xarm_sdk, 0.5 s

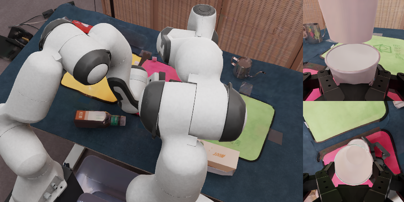R 536 -136 201, 1 0 -100, -92 38 0, 66. L 528 -141 52, 33 -91 -26, -94 -35 0, 66. Camera -244 -294 1226, 50 21 -84, 39 -92 0
right.set_servo_cartesian([535.9, -136.3, 201.0, -179.7, 0.4, -112.5])
right.set_gripper_position(661)
left.set_servo_cartesian([528.1, -141.0, 51.5, 180.0, -75.0, -69.7])
left.set_gripper_position(661)

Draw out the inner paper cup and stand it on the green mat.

right.set_servo_cartesian([536.8, -137.1, 203.0, -180.3, 0.0, -112.6])
right.set_gripper_position(660)
left.set_servo_cartesian([527.6, -141.3, 51.5, 180.1, -75.0, -70.0])
left.set_gripper_position(660)
